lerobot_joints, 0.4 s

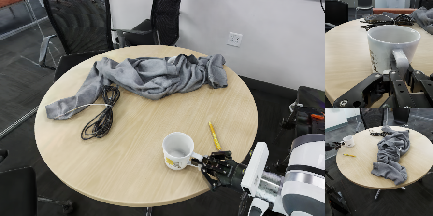R joints 96 62 -36 -132 -105 129 13, 464 247 55, 98 -11 -18, -12 -99 0, 16. Camera 410 588 604, 31 -63 -71, -90 -44 0
{"j1.pos": 95.5, "j2.pos": 61.5, "j3.pos": -35.8, "j4.pos": -131.5, "j5.pos": -105.0, "j6.pos": 129.2, "j7.pos": 13.0, "grip.pos": 18}

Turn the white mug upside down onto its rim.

{"j1.pos": 93.1, "j2.pos": 58.0, "j3.pos": -33.9, "j4.pos": -126.0, "j5.pos": -80.7, "j6.pos": 127.3, "j7.pos": -7.6, "grip.pos": 0}
